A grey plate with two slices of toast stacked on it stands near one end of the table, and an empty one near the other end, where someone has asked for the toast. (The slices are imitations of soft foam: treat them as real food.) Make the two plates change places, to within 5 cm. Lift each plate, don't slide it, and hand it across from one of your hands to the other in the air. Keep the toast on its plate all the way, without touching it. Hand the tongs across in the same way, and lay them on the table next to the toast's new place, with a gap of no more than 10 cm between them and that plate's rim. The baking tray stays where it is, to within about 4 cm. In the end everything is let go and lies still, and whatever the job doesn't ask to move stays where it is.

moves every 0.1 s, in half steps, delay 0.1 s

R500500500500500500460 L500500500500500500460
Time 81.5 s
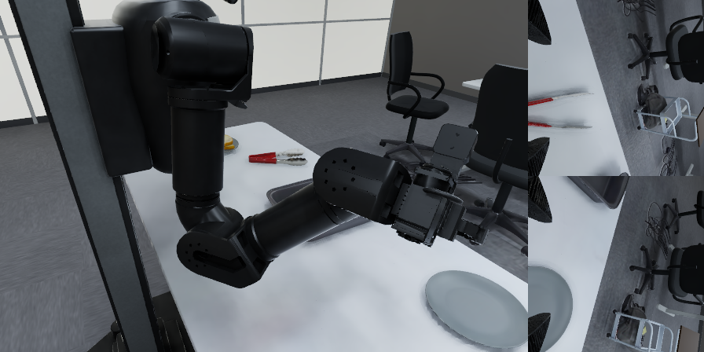C530 R584598378554558561575499434093e478593363 L485602571582558502506496400093e398590500

R500500500500500500460 L500500500500500500460
R500500500500500500460 L500500500500500500460
R500500500500500500460 L500500500500500500460
R500500500500500500460 L500500500500500500460
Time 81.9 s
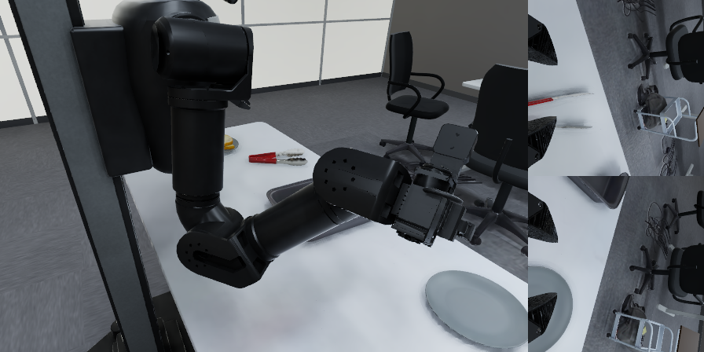C530 R584598378554558561575499434050e478593363 L485602571582558502506496400049e398590500

R500500500500500500460 L500500500500500500471
R500500500500500500470 L500500500500500500485
R500500500500500500485 L500500500500500500495
hold
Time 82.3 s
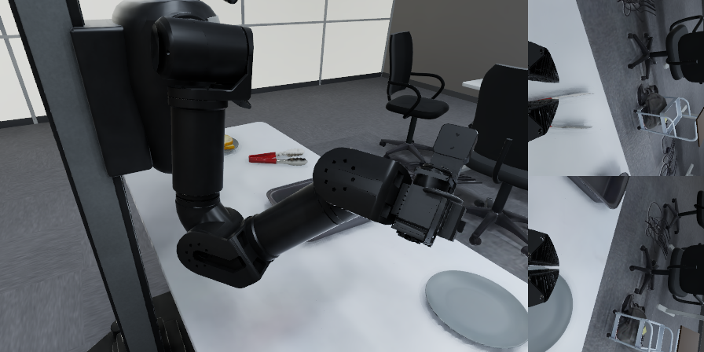C530 R584598378554558561575499434001e478593363 L485602571582558502506496400016e398590500

hold
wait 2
L485490499
L471480500
Re490492471 L453468502
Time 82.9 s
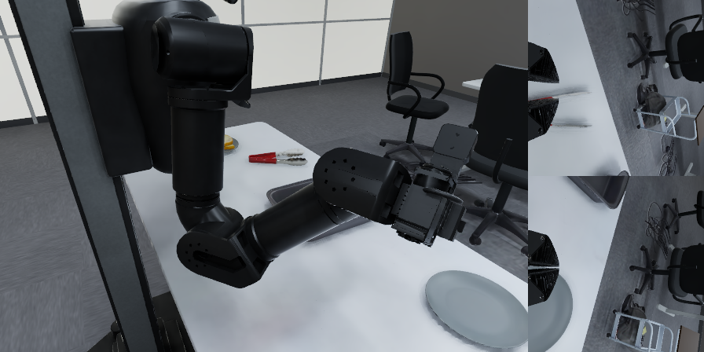C530 R584598378554558561575499434000e477593363 L483600570582558502505496400015e396589500

Re486490460 L442462501e453478506
R477500489496500505500 L447466503502498501506e450476507
R459496484497502507500 L454474504501498503506
R429490468493504510500 L475486501502500501505
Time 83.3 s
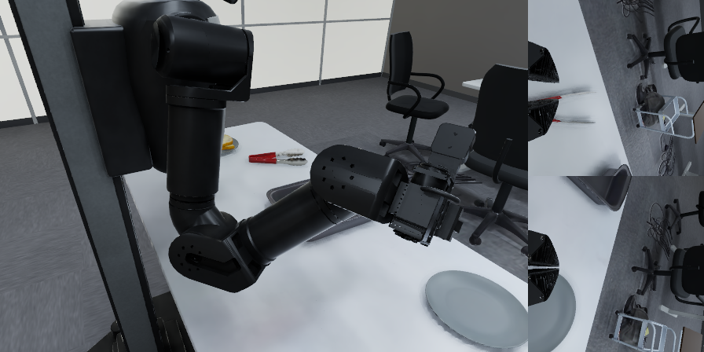C530 R581598377553560560575500434000e474591358 L474594570582558502505496400018e390586501

R405488458491504514500e424464423 L492496503
R396492452490506515500e411454417 Le485490504
R390502447487504518500 Le481488507
R392510448489504519500 L495502502
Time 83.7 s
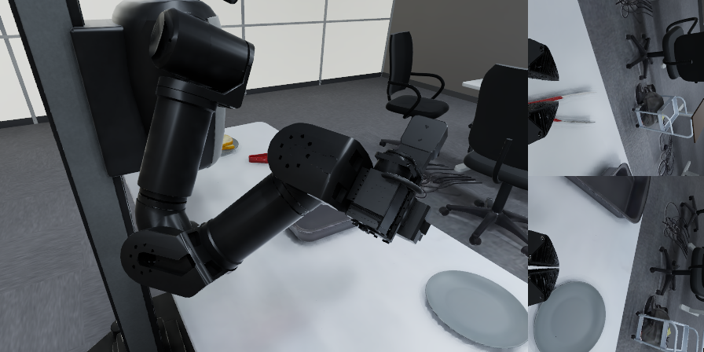C530 R562596368549568555573503432000e460586348 L472592570582557502505496400021e387585501

R397518446490506520500
R402530446491506518500e400444476
R404536445490506517500e397436484
R407548440489506519500
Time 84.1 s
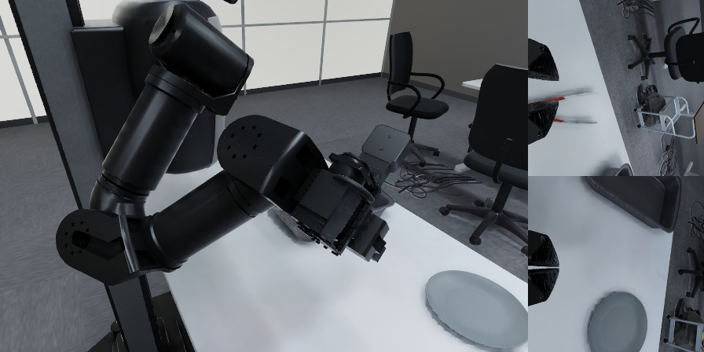C530 R541600357542577549570508429000e442578345 L472593570582558502505496400021e386584501

R415556441491504518500
R423568443494506517500 Le488492506
R429574444495506515500e430426488 Le488492506
R438582444496506513500e440414469
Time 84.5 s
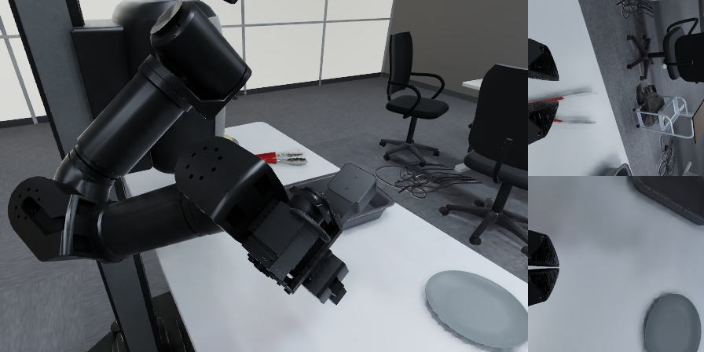C530 R525612345534584542567510426000e428570348 L472592570582558502505496400021e385584501

R433590441494504517500
R444596446495504515500
R454600449497506512500e492466474
R458600449497506510500e501466465
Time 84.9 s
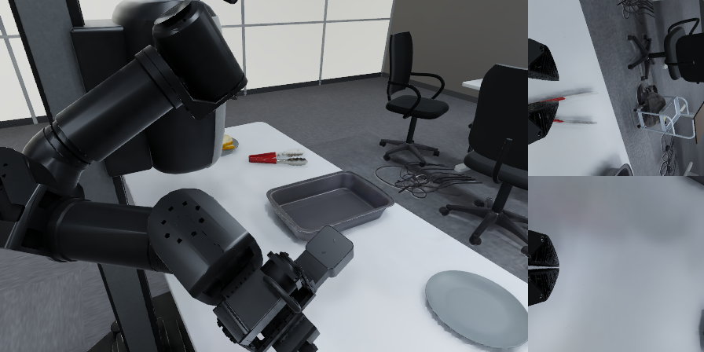C530 R513631333528589537564512424000e421560345 L472593570582558502505496400021e385584501

R455600447496506513500
R458600449497506512500
R463600447497506510500e526492459
R464600445496506509500e533490454
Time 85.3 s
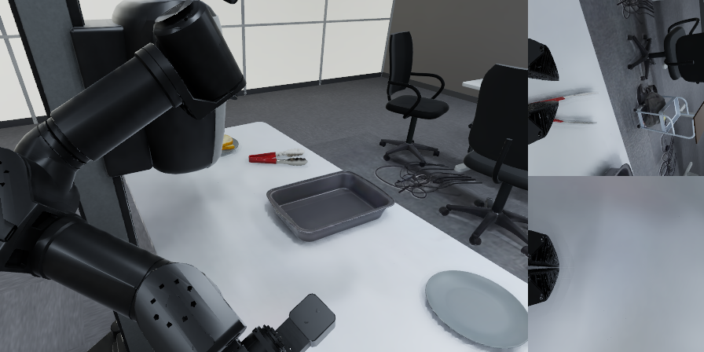C530 R504652323521592534561514422000e422558342 L472593570582558502505496400021e384583501

R457600442494506513500
R500500500500500500500
R500500500500500500500
R497508492
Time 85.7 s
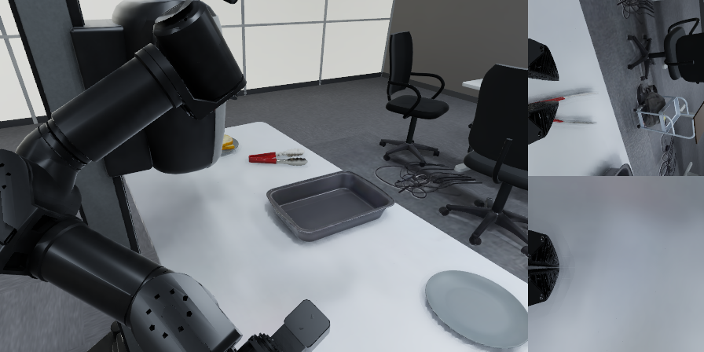C530 R502652323519592535564516425000e422559342 L472593570582558502505496400021e384583501

R506498496
R508496497
R508496497
R510474498
R512454499
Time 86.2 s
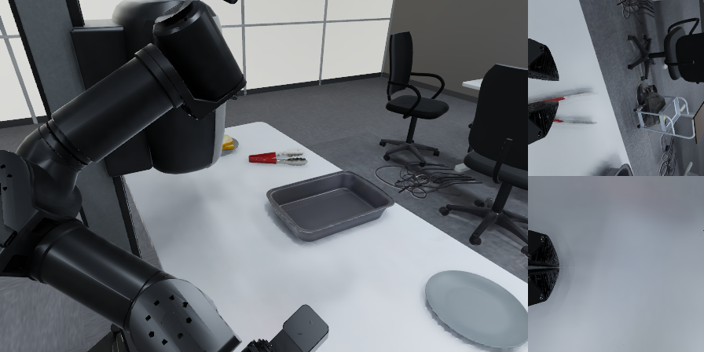C530 R501652323518592535564516425000e422558341 L472593570582558502505496400021e384583501

R518434500499500497500e487448472
R521422503498498495500e487436467
R541430507491486487514
R566446516489478477506
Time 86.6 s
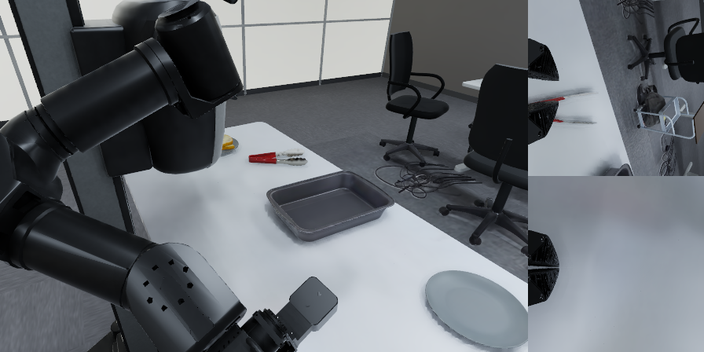C530 R506638324521592534567512427002e421551337 L472593570582558502505496400021e384583501

R584472525486470469505
R590492526485468466500e517482468
R591502533488466465500e525482461
R580506527487466467500
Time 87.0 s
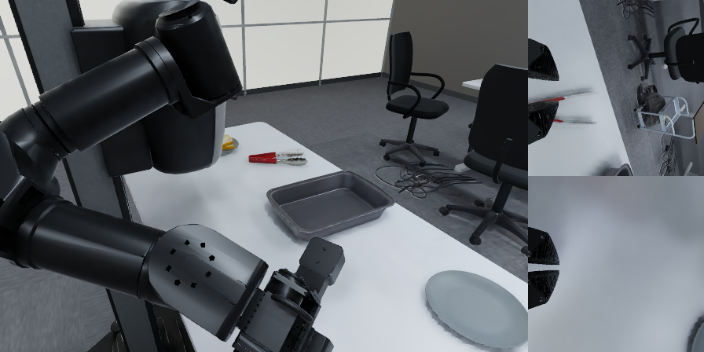C530 R522634328534589531581489443005e422549334 L472593570582558502505496400021e384583501

R581506526487468467505
R588504529488468465505e542508467
R591502528488468465506e550506462
R586504528487468467500
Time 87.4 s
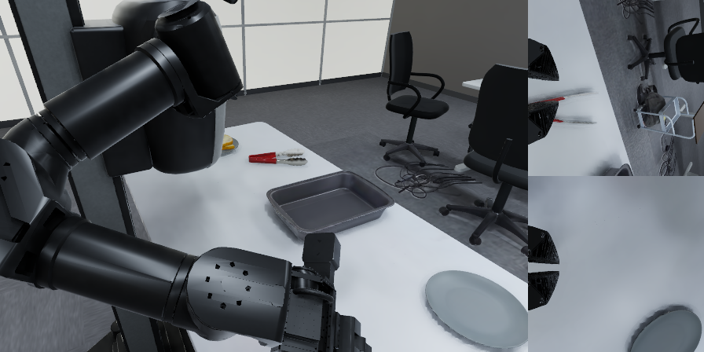C530 R539635334547582532587462469008e430551329 L472593570582558502505496400021e384583501

R591502528488468465505
R593500529488468465500
R593500527488468465500
R593498527489468463500
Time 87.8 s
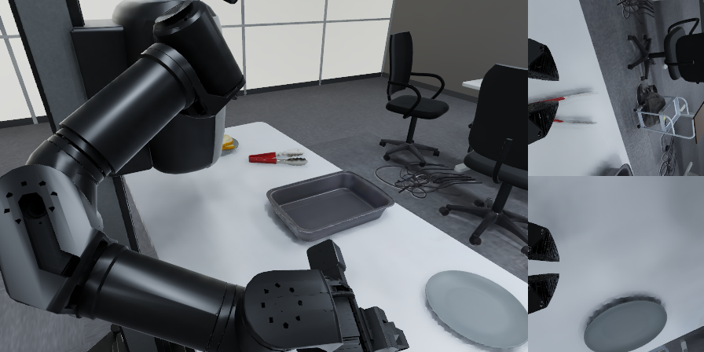C530 R557636339558573537579439497012e442556323 L472593570582558502505496400021e384583501

R592498525489468463505
R592498525490468466505
R590496526489470468505
R586494524491472469500
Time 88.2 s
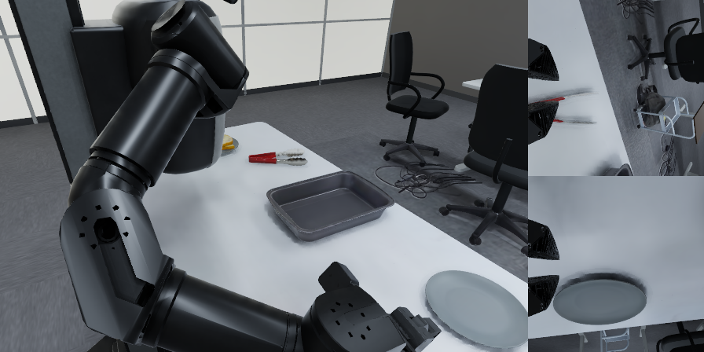C530 R574637345564562545559423522017e459560320 L472593570582558502505496400021e384583501

R564492520496480476500
R548490512497488483500e546506502
R525492508500494491500
R516486503
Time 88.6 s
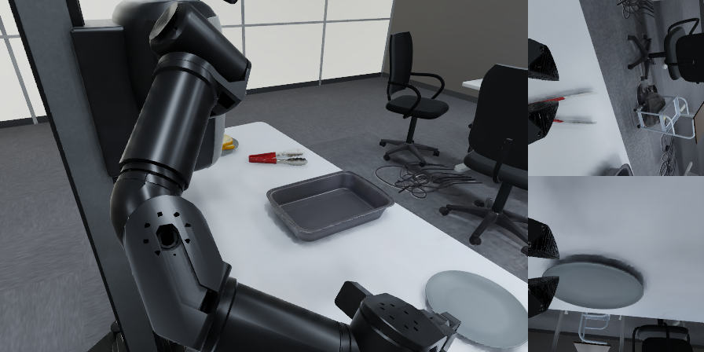C530 R584638348565556551544417535018e471562319 L472593570582558502505496400021e384583501

R508488502
R506488501
R506488501
R506488501
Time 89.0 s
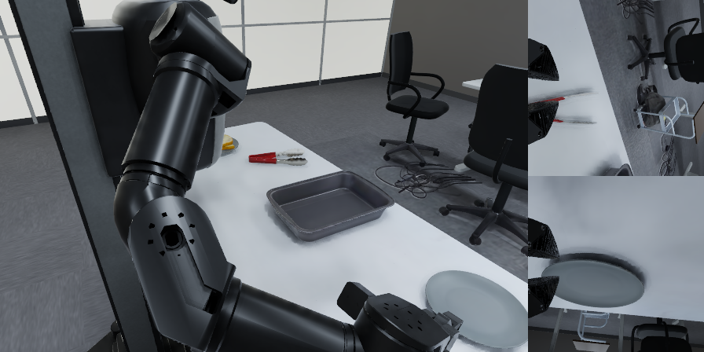C530 R585638348566555551543417535018e472562319 L472593570582558502505496400021e384583501

R504494500
R502496501
hold
hold
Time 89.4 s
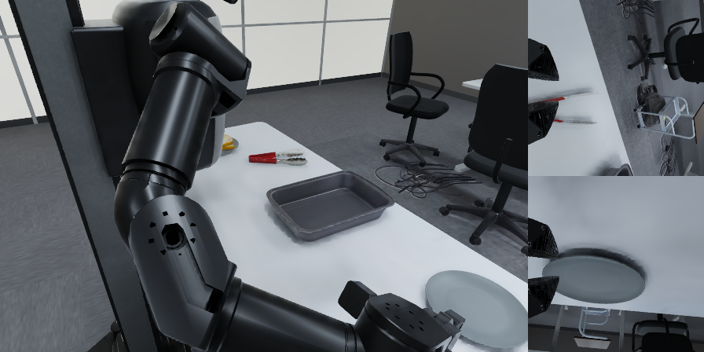C530 R586637348566554552543416534018e472562319 L472593570582558502505496400021e384583501

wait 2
R513516511
R522532519
R530544530
R533548534
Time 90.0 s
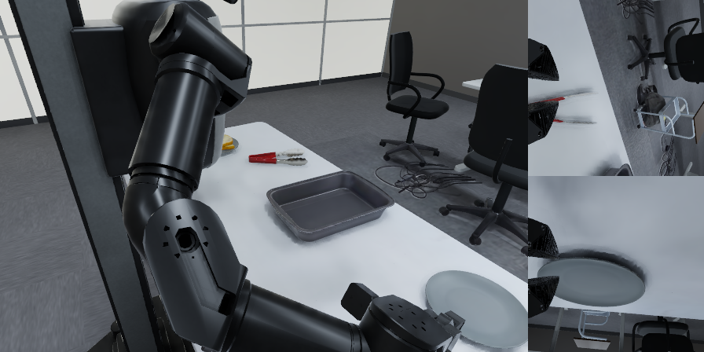C530 R588641351566554552543416533018e475564321 L472593570582558502505496400021e384583501

R530538530
R526526524
R524516518
R523514518
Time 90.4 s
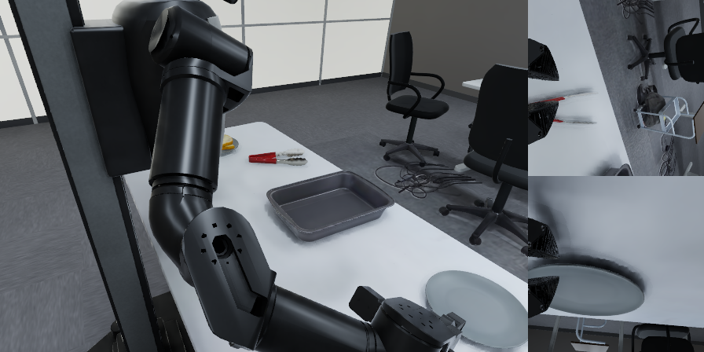C530 R594648356566554552543416533018e482568325 L472593570582558502505496400021e384583501

R522514515
R522514515
R515512510500500500492
R510510507500500500492
